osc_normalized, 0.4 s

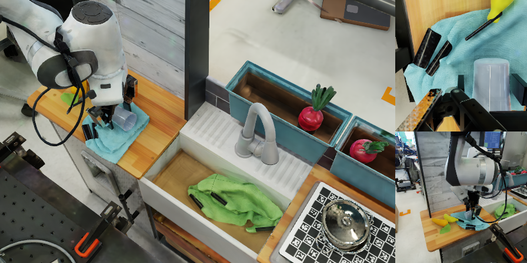R 567 99 31, -1 3 -100, 100 -1 -1, 57. Camera 235 -401 876, 42 32 -85, 60 -80 0

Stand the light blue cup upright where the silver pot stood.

[0.005, -0.013, -0.003, 0.433, -0.066, 0.026, -0.35]
